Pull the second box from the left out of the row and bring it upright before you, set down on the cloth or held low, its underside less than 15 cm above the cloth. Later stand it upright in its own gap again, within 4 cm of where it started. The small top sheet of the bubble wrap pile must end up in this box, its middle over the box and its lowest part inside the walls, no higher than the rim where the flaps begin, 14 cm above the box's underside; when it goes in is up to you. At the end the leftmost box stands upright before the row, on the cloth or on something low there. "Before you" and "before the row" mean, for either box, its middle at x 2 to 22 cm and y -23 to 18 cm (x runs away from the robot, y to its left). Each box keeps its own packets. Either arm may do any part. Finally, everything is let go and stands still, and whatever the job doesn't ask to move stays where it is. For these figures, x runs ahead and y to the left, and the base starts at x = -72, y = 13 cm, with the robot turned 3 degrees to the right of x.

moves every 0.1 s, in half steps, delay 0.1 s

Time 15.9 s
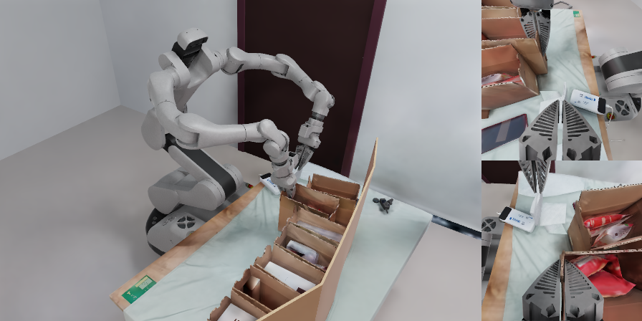C535 R551758548522596519580494440006e453664515 L567749594468587462422499563008e555651699 E500533

R436498558 L487382472500460510493e491446524
R434500559 L490370460501444512493
R437500552 L477386460504434515493
R440502547 L471398457503428518493
R446502538 L467428460503430518493
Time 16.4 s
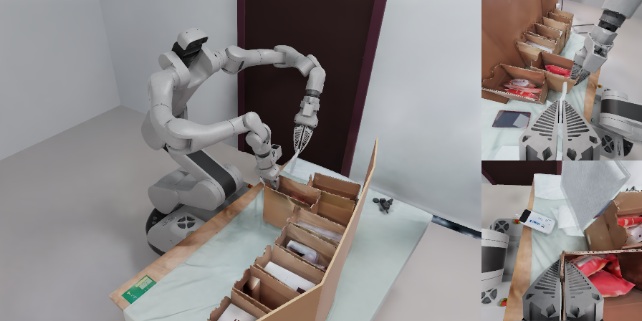C535 R535757562522596519580494440006e446668513 L563718583478583448403489523008e553641703 E500533

R446502535 L459448458506428521493
R458500527 L453460443507420522493e516476471
R467500520 L453452427508406527493e518466464
R483500508 L454446405510388530493e529466441
R494500502e498478491 L454450392513370538493e537452412
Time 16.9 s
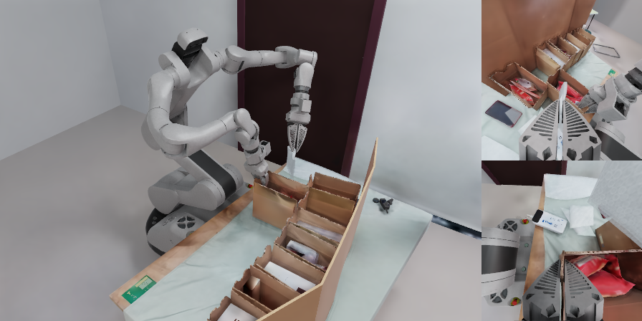C535 R525758568522596520580494440006e441671513 L557711570489578439403479491008e555640699 E500533

Re503470490 L455468399521360544493e539402376
R514488495 L458494417530356550493e530348336
R510492497 L474514452536370545493e514332328
R501496502 L490530480539384538493e496334328
Re502480493 L507536512537410522493e486364368
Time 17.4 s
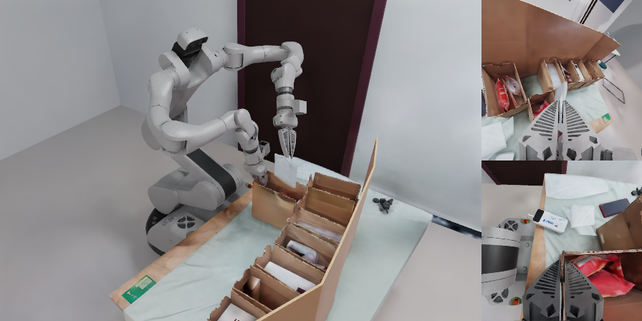C535 R525758569522596519580494440006e441668512 L547700543505574433427457447008e560630684 E500533

Re502480493 L520530530530438510493e483402413
R510494497 L518506521514470499493e485442456
R503500500 L504484499500494497493
R498500501 L496490495
L496496498
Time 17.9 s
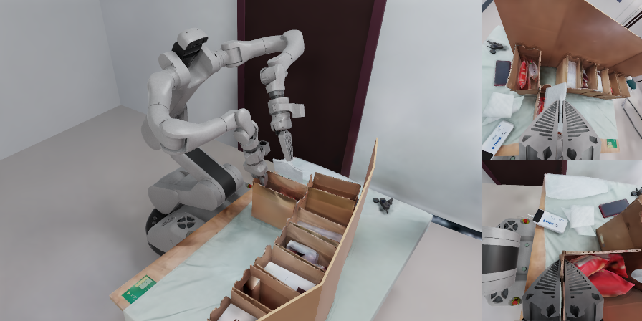C535 R525758568522596519580494440006e442666511 L549705546519584449452463421008e558614669 E500533

L496496498
L496496498
L496498498
hold
hold
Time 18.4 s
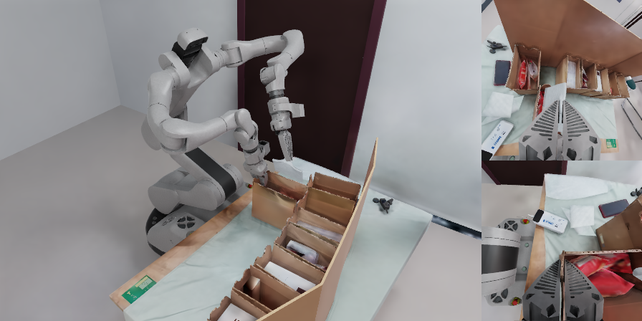C535 R525758569522596519580494440006e442666511 L549705546519584449452462421008e558614669 E500533

hold
hold
hold
hold
hold
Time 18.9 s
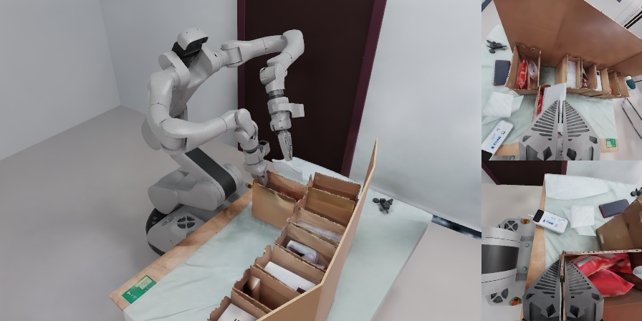C535 R525758569522596519580494440006e442666511 L548705545519584449452462421008e558614669 E500533

hold
hold
hold
hold
hold
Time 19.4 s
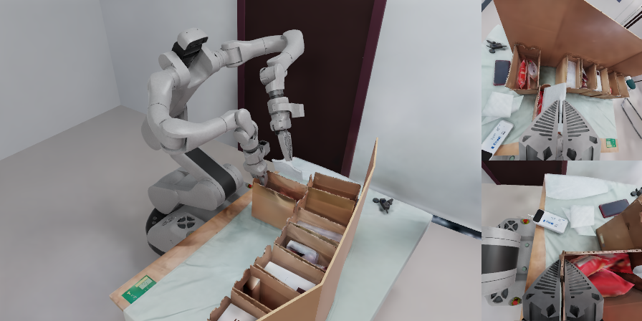C535 R525758569522596519580494440006e442666511 L548705545519584449452462421008e558614669 E500533

hold
hold
hold
hold
hold
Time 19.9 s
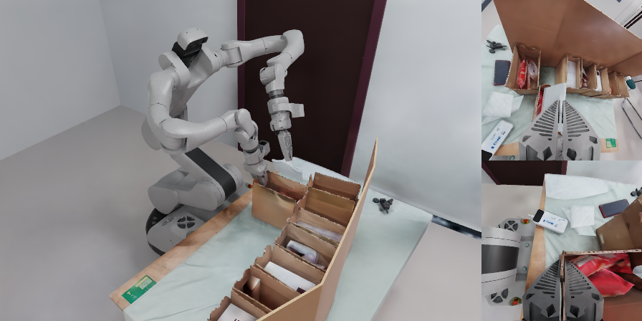C535 R525758569522596519580494440006e442666511 L548705545519584449452462421008e558614669 E500533

hold
hold
hold
hold
hold
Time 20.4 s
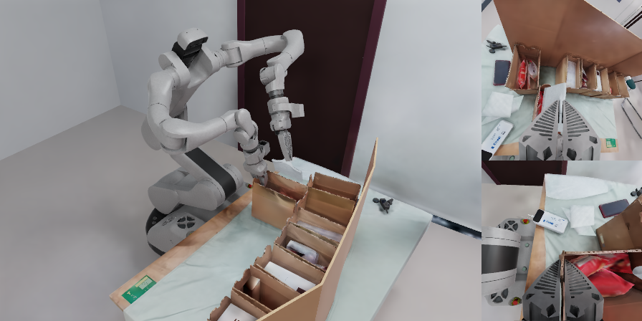C535 R525758569522596519580494440006e442666511 L548705545519584449452462421008e558614669 E500533

hold
hold
hold
hold
hold
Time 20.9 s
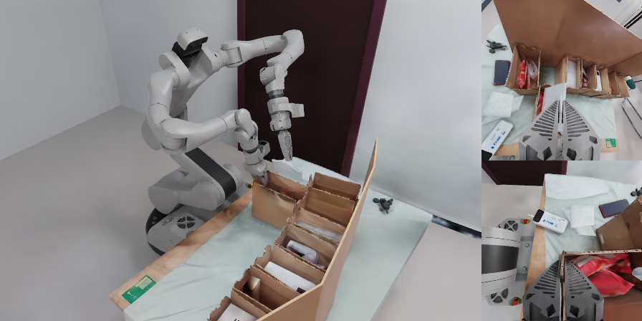C535 R525758569522596519580494440006e442666511 L548705545519584449452462421008e558614669 E500533

hold
hold
hold
hold
hold
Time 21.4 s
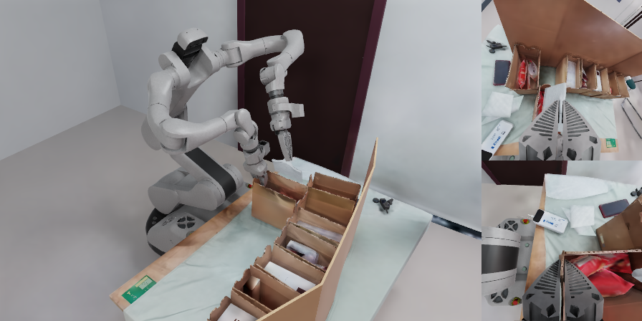C535 R525758569522596519580494440006e442666511 L548705545519584449452462421008e558614668 E500533

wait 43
L500530500510500503493
L500560500518502507493
L500592503524504509493
L498604501527504510493e493508420
L496602501523502508493e490510423
L497584492516502505493
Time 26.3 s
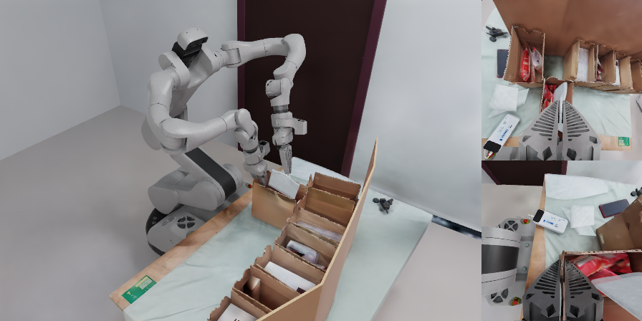C535 R525758569522596519580494440007e442666511 L549723546513592464453473416008e558617656 E500533

L492578493510502503493
L488576494
L491566492
L493562490
L494550492
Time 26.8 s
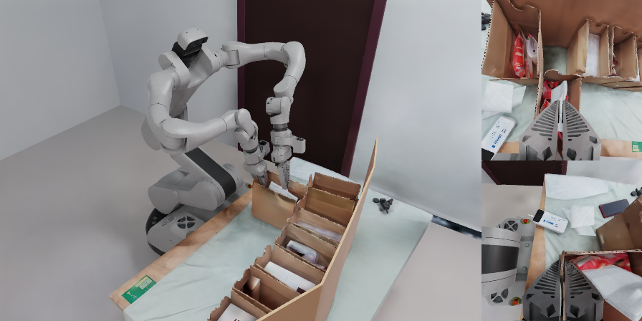C535 R525758569522596519580494440007e442666511 L547740543511594468453477415008e557623646 E500533

L495538494
L499520496
L502510499e495496494
L506504501e498492497
L504498499
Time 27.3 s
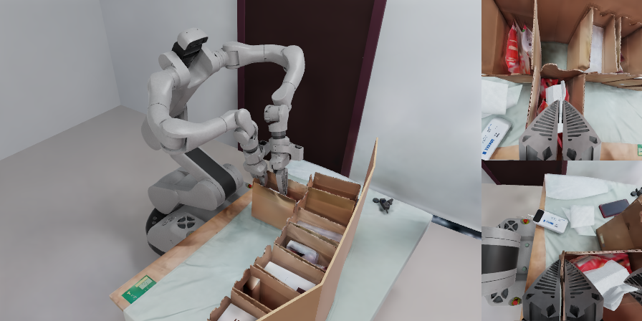C535 R525758569522596519580494440007e442666511 L546746542510594469453477415008e556626642 E500533

hold
hold
hold
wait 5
L500500500500500500523
L500500500500500500523
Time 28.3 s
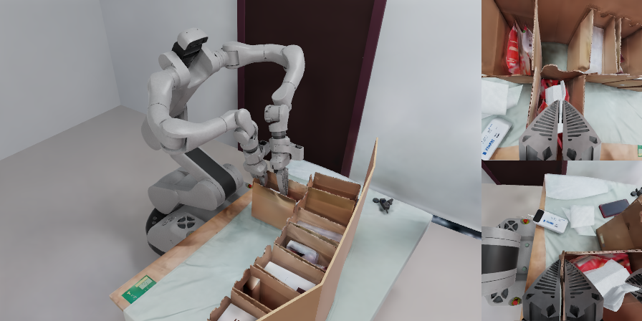C535 R525758569522596519580494440007e442666511 L546746542511594469453477415010e556626642 E500533

L500500500500500500518
hold
hold
hold
hold
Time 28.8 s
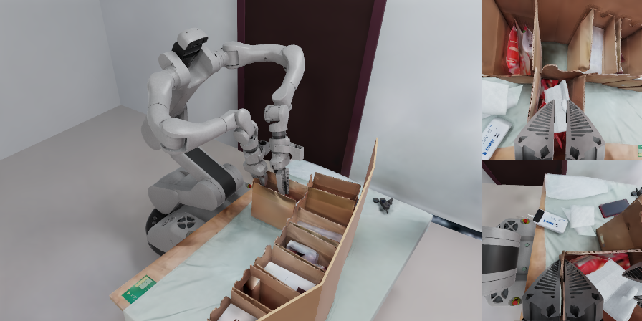C535 R525758569522596519580494440007e442666511 L546746542511594469453477415029e556625643 E500533

L496478505498500501500
R499500498 L494458509
R498498494 L492426516495500504500
R494496492e490474490 L491408522492500503500
R503496490e496470491 L498414524494500502500
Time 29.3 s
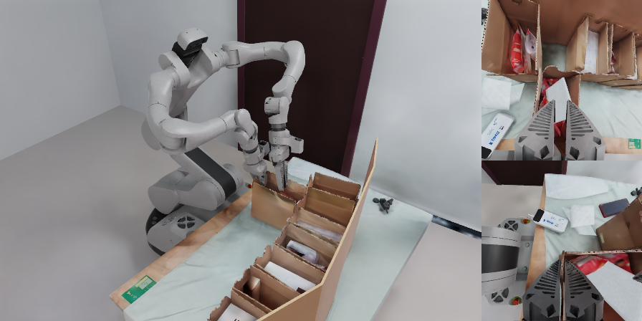C535 R524758568521596520580494440007e441665511 L544736544509594467454474415029e557621648 E500533

R519490488 L501428524
R526496485 L521454534499512498500
R524500485 L537472547499522496500
R533498478 L567484570501540492500
R541498474 L583484585504554489500e496480575
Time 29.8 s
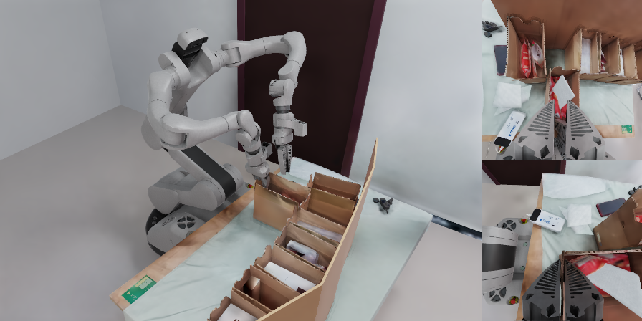C535 R527757565522596520580494440007e443661510 L548724553505593465444473422029e558614662 E500533

R550498470e521480502 L596486598508564487500e494482562
R555498467e524480505 L596484595506568485500
R563494461 L579492586508566487500
R562496459 L559502576510562490500
R562498459 L533512550510554493500
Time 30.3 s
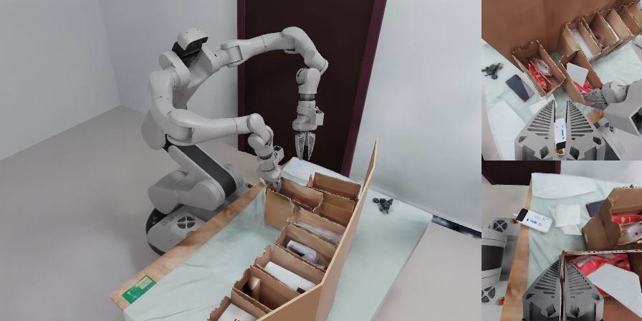C535 R540758557522596520580494440007e449658512 L570720572498594467408486464029e558613673 E500533

R565498457 L518520537510550493500
R563498458 L509526526510552493500
R560498460 L507528520510556493500e493476478
R560498460 L508526517508558491500e490464473
R561500462e538516527 L514510505504560489500e488466474
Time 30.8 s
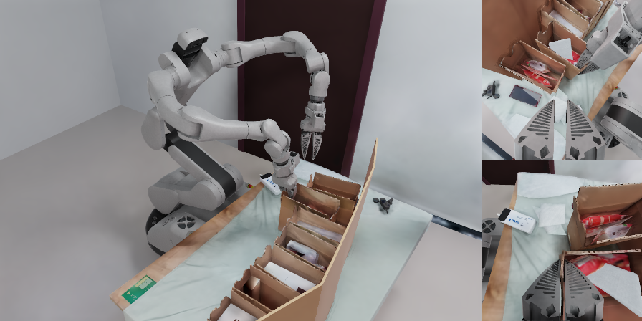C535 R555758546522596520580494440007e457657516 L576726579492597475400493504029e559616671 E500533

R553500468e535518526 L511502494503552490500
R540506480 L508506494501540492500
R528506487504500502494 L509508496500528493500
R518506491 L508508497501522494500
R512510493504500505494 L506504498500512497500
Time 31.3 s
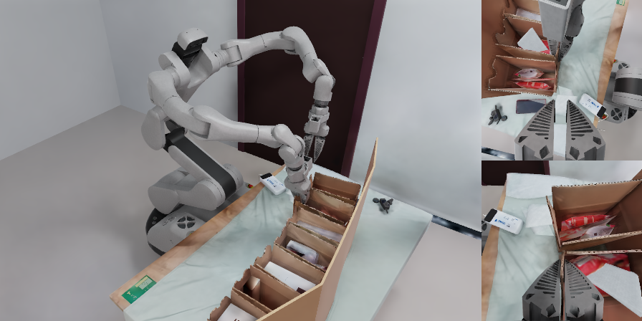C535 R566758539522595520580495440007e465660522 L577729579491598481408499540029e557611666 E500533

R511512494503500508494 L503498498
R506512495502500506494 L504498499
R502512499504498505494 L506498501
R498510501 L506500501
R498506501 L506500501
